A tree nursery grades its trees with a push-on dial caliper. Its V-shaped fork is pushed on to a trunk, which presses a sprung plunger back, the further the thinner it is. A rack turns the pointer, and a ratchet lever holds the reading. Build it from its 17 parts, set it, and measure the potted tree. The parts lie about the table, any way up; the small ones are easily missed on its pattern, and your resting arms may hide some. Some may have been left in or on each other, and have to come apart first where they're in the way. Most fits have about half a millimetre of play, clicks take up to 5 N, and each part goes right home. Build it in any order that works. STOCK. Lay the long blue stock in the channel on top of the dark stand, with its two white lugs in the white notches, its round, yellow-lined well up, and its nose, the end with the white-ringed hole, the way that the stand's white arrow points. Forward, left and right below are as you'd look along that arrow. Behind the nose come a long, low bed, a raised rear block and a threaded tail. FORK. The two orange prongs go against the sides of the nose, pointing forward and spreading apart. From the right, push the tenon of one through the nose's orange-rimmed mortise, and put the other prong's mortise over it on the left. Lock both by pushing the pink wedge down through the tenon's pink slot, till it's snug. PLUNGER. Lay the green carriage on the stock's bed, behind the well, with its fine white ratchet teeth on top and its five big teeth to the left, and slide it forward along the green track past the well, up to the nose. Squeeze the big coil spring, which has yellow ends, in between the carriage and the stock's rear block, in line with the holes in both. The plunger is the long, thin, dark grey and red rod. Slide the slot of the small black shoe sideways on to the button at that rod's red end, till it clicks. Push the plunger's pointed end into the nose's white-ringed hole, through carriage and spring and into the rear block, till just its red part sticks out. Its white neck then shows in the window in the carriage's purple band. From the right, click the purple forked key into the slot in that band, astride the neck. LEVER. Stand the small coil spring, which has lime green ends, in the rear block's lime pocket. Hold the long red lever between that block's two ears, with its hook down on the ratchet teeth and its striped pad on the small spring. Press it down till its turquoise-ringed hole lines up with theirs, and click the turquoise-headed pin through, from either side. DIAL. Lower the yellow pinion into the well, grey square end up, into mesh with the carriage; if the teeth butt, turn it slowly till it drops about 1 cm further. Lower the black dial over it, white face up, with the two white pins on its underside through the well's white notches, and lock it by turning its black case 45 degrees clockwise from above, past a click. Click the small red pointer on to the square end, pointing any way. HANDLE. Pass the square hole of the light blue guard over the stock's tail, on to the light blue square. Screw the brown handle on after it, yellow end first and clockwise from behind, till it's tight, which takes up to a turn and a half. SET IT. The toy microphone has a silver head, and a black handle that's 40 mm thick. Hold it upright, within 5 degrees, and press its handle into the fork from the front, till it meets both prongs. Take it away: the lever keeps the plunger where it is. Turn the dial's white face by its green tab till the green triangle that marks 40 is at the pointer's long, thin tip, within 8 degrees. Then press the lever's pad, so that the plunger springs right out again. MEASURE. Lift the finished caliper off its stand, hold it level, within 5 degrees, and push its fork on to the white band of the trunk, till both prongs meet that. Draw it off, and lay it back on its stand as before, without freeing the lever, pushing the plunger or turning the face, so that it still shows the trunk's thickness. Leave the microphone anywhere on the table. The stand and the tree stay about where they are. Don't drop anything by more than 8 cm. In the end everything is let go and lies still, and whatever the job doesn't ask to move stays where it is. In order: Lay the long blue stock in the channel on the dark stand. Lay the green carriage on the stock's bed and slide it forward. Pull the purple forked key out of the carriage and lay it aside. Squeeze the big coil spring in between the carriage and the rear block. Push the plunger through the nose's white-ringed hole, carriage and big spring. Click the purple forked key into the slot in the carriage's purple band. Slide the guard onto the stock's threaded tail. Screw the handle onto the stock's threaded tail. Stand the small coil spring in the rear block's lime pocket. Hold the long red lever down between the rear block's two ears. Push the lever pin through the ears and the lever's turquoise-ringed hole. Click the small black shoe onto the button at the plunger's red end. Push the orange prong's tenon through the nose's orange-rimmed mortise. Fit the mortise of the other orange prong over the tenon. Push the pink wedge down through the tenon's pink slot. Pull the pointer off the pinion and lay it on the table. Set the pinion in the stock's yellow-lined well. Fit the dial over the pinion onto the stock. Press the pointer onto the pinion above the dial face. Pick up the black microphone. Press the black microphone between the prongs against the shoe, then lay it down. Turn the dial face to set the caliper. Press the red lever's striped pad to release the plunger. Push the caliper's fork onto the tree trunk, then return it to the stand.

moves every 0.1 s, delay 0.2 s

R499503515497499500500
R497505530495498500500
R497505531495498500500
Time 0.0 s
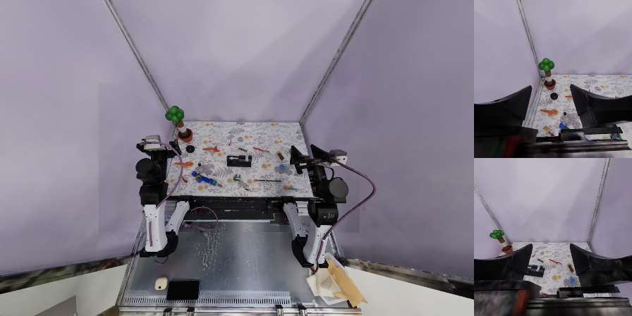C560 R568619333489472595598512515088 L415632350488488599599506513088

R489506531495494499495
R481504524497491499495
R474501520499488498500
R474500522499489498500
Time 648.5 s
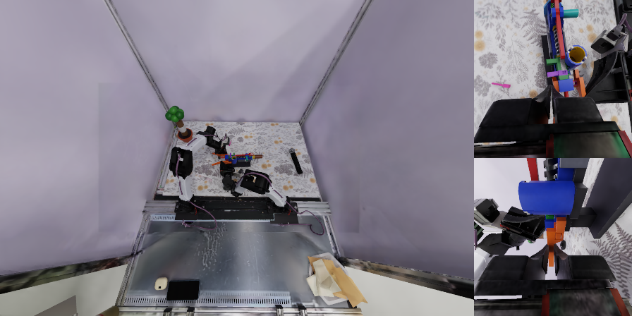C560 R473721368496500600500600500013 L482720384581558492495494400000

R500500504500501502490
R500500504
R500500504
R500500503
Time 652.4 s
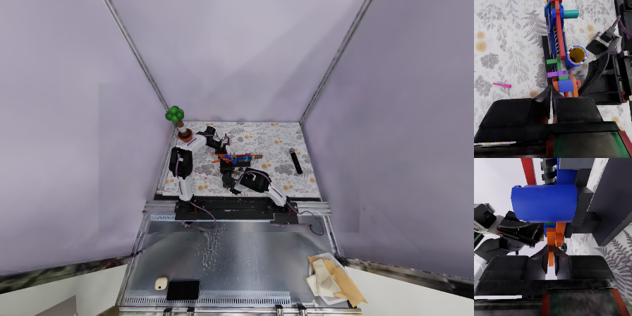C560 R473721372497500600498600500013 L482720384581558493495495400000

L500502497
L500502497
L500502497
L500502497
L500501497
L499502497
R500500501500500500514 L500502497
R501501501500500500509 L500502497
R501500495500501500508 L499502497
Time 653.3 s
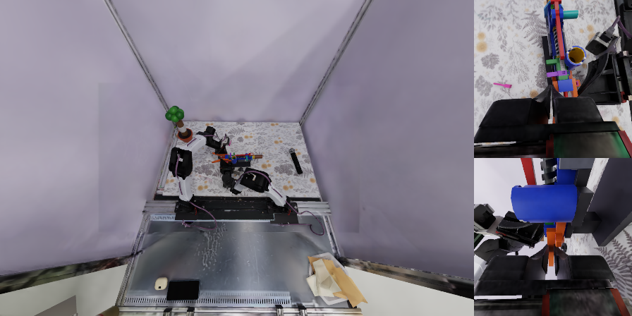C560 R473721372497500600498600500013 L482720384581558493495495400000

R502501485 L500502499
R503501479
R504500475500503499500
R505500475500503498500
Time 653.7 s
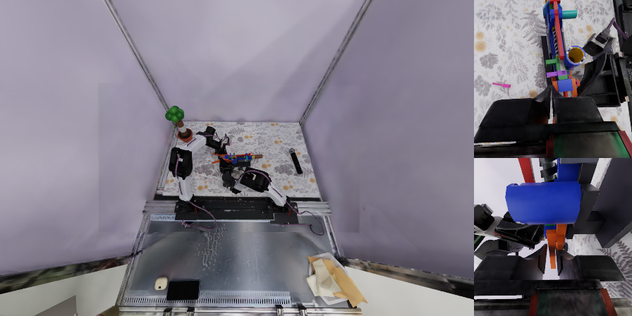C560 R472720373496499600497600500022 L482719384581558493495494400000

R505500475
R507499478500502499500
R507498480
R507497479
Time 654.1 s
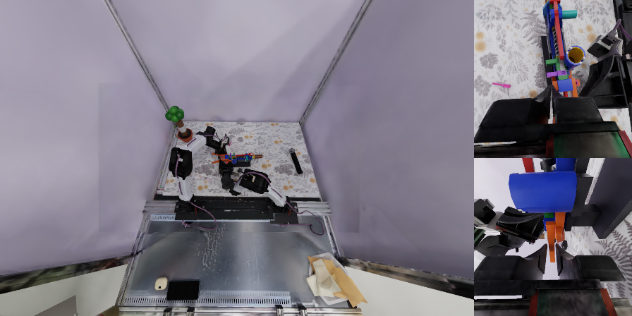C560 R471721369496500600497600500022 L482720384581558493495494400000

R506495479
R506495479500502499500
R507494482
R508494486
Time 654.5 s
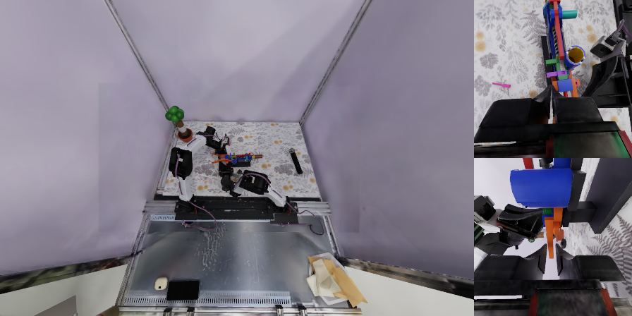C560 R470722367495500600498600500022 L482720384581558493495494400000

R508493488
R508493488
R507492488
R507493488
R506492490
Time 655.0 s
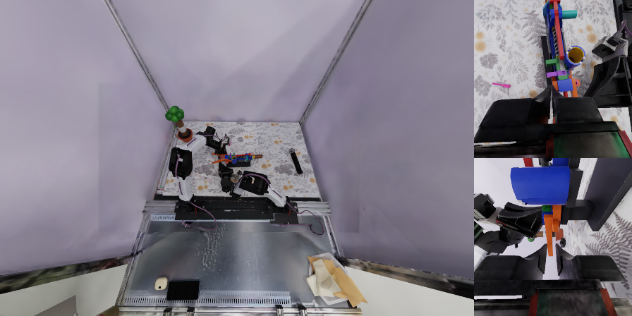C560 R471722365495500600499600500022 L482720384581558493495494400000

R504491494
R503493498
R502497500
hold
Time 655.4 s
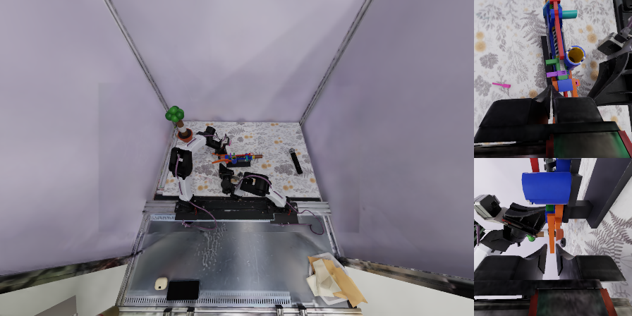C560 R472720362497500600498600500022 L482720384581558493495494400000

hold
R499502500
hold
hold
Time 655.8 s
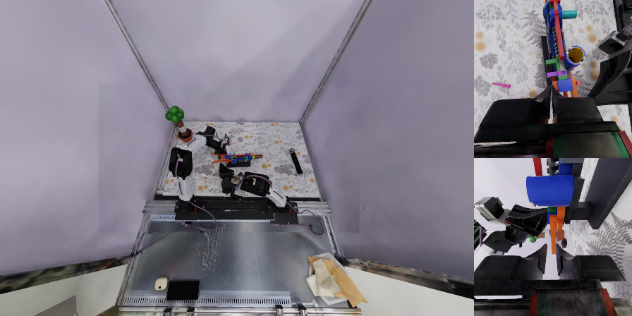C560 R473720363498500600498600500022 L482720384581558493495494400000

R499502500
R499502500
R499502500
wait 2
L499497509499498501500
L498493518498497501500
L499491529499490502514
L501489541502484502507
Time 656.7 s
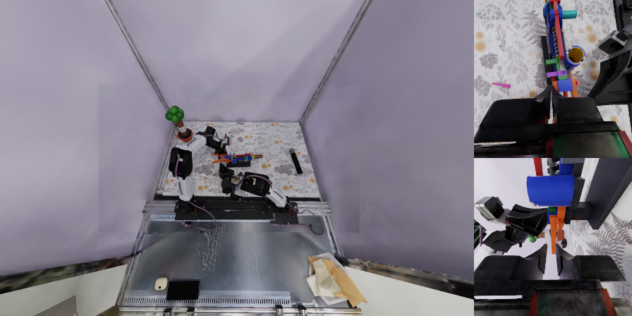C560 R473720363498500600498600500022 L482720384581558492495493400000

L501489546506478502509
L502489548508475502500
L502489553512473503507
L502487555515472503505
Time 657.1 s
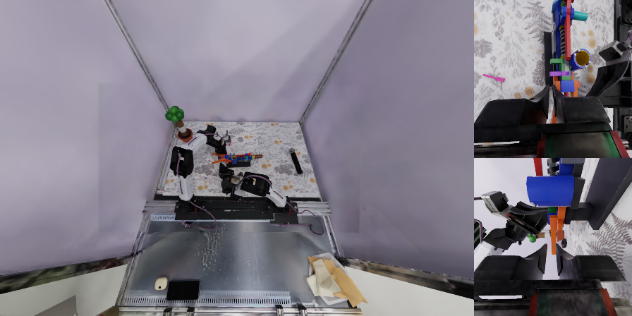C560 R473720363498500600498600500022 L481721385578562495509480402007

L503483557516472504509
L503482557517472503506
L504480560518472503509
L503478561519472502506
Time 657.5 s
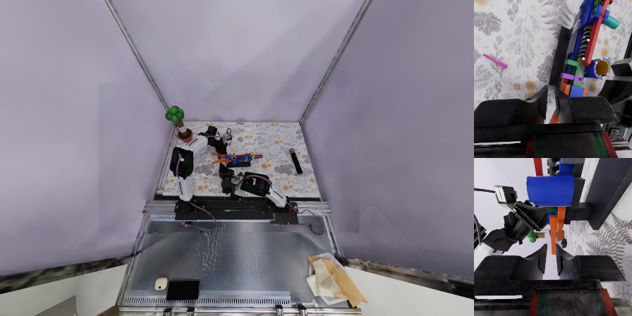C560 R473720363498500600498600500022 L481724389571570509534476409016

L503476563520471502509
L503474565521471502506
L503473567522471502509
L503473569522471502506
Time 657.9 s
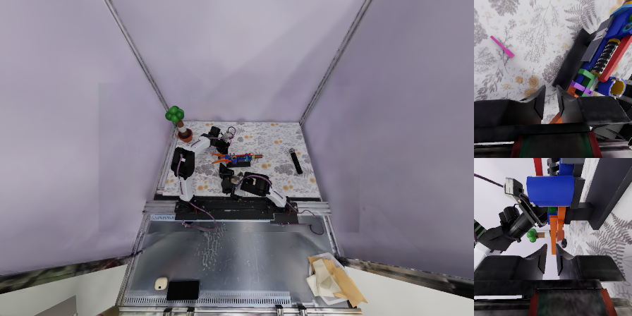C560 R473720363498500600498600500022 L481728393559578521557478421026

L504470566523479500508
L506469569523479500505
L507465565524485497500
L508464567524482498500
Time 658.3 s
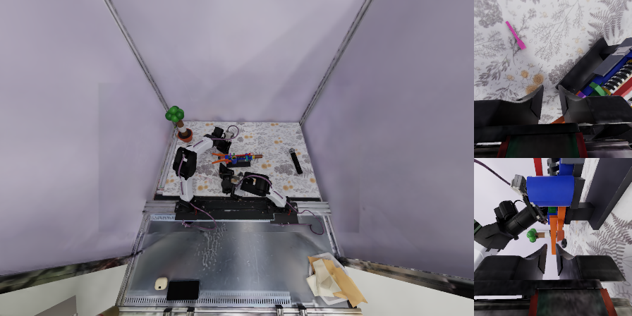C560 R473720363498500600498600500022 L480730396545584531575484435035

L507466565522479499506
L508467568522475501506
L508469566521474501509
L507470563521474501505
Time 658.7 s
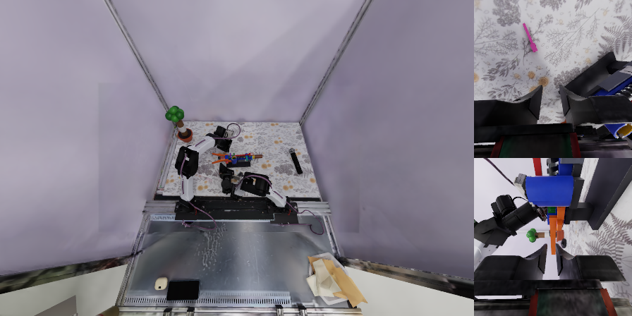C560 R473720363498500600499600500022 L480731401534586538584490448040

L508470564521477500507
L510469566522480499500
L510467562522486497500
L508471558522490496500
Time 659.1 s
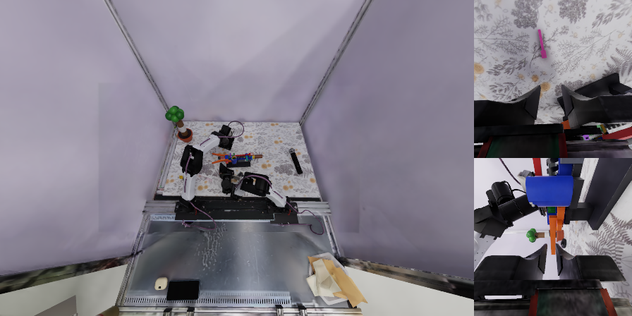C560 R473720363498500600499600500021 L481732406519588544594497465048

L507473554521494495500
L508474555522496495500
L510474556522497494500
L510473556522497494500
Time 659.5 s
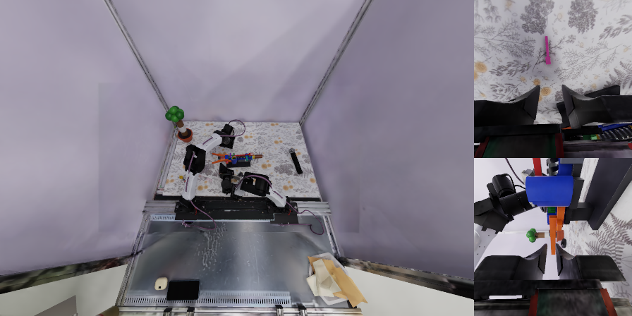C560 R473720363498500600499600500022 L482734409513588545596500473050

L511470558523498493500
L511470559524498493500
L510468558524498493500
L509466557524498493500
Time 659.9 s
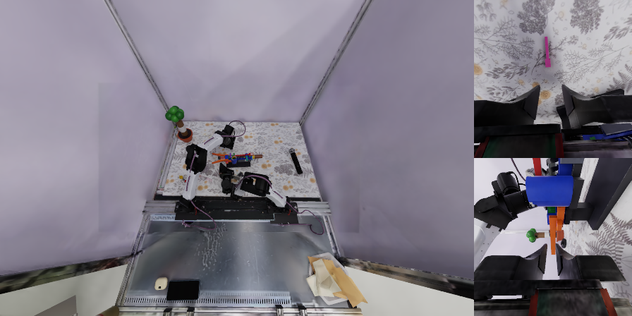C560 R473720363498500600499600500021 L482737410512589544596501473050

L509464557524498493500
L509462557525498493500
L509462557525498493500
L509463556524498493500
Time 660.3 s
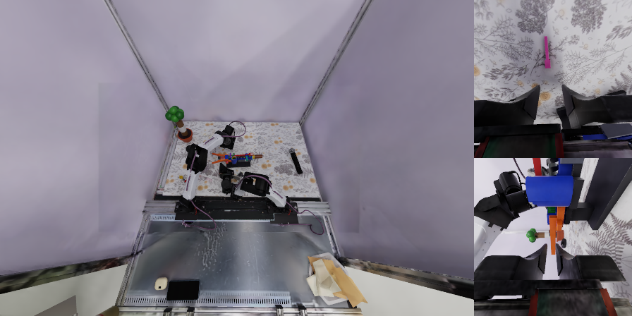C560 R473720363498500600499600500022 L482738410511589544596501473050

L510465553523498493500
L509470545520499494500
L507478534516500495500
L508485525512501495500
